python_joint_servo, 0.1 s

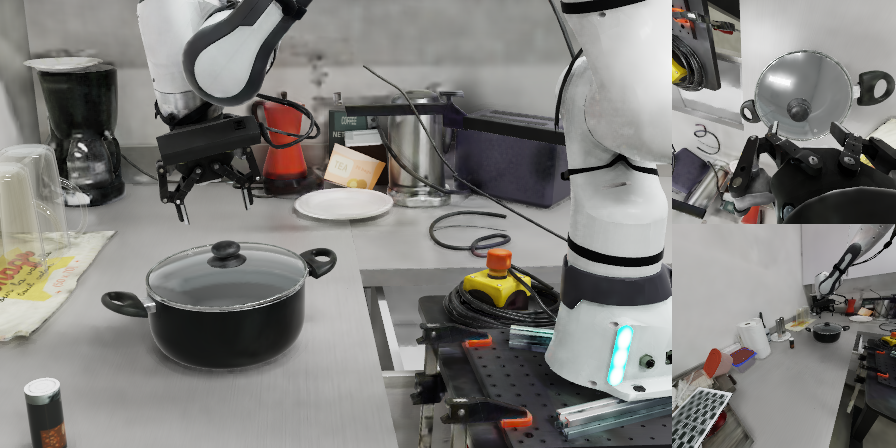R joints 4 15 -25 -123 -13 133 67, 503 -236 210, -13 -21 -97, 97 19 -17, 88. Camera 392 891 577, -5 -95 -32, -100 6 0
arm.servo_j([0.073, 0.258, -0.439, -2.141, -0.235, 2.322, 1.175])
arm.gripper.move(0.088)

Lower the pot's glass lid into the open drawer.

arm.servo_j([0.046, 0.330, -0.434, -2.164, -0.212, 2.411, 1.161])
